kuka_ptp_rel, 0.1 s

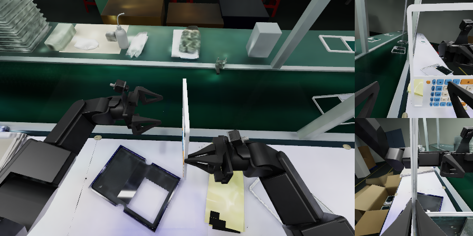R joints 6 16 14 -102 -51 70 37, 327 -9 264, -1 100 -2, 98 0 -19, 5. L joints 20 -24 -22 70 44 -79 -11, 485 78 249, 1 -100 3, -98 -1 17, 99. Torso joints 0. Base. Camera 220 23 651, 50 -1 -86, 0 -100 1

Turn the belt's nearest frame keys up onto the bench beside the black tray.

R: PTP_REL {A1 0.15, A2 -0.09, A3 -0.16, A4 0.00, A5 0.15, A6 0.07, A7 -0.03}
R: GRIP(0.0)
L: PTP_REL {A1 0.01, A2 -0.25, A3 -0.01, A4 0.00, A5 0.00, A6 0.18, A7 0.11}
L: GRIP(98.5)
